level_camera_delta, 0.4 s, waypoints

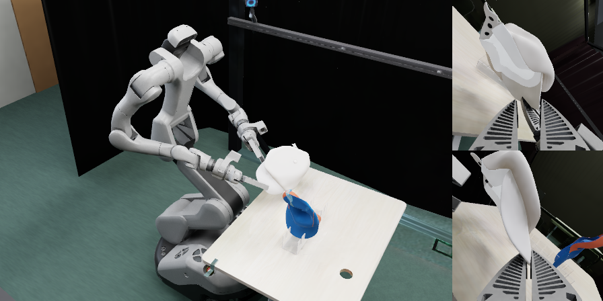R 170 1193 1463, 93 28 -25, -5 -56 -83, 7. L 160 1143 1606, 29 11 -95, -47 -85 -24, 45. Base. Camera 1321, 0 56 83, 100 0 0

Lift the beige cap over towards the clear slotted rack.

R513501496491498502493 L500500500500500500501 B500500500
